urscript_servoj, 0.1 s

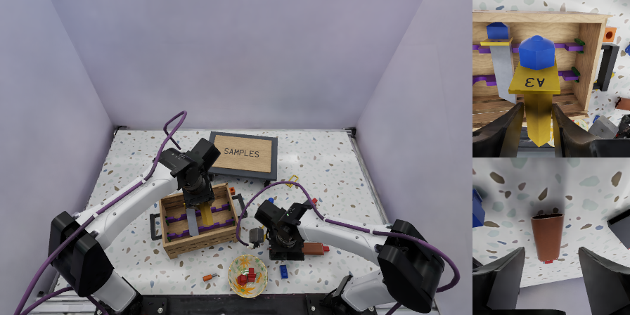R joints 48 85 48 -52 12 -41, 178 -191 54, 15 -12 -98, 99 -2 16, 63. L joints -37 92 84 -65 -8 -51, 266 102 175, 32 -6 -95, 24 -96 14, 30. Camera -110 21 871, 62 -2 -78, -2 -100 2
servoj([0.8374, 1.4749, 0.8358, -0.9132, 0.2034, -0.7136]) # right
rq_move(69) # right
servoj([-0.6518, 1.6139, 1.4743, -1.1310, -0.1460, -0.8872]) # left
rq_move(167) # left

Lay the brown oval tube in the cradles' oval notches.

servoj([0.8083, 1.6203, 0.8706, -0.9209, 0.2055, -0.7090]) # right
rq_move(70) # right
servoj([-0.6532, 1.6551, 1.4307, -1.0736, -0.1552, -0.8862]) # left
rq_move(255) # left
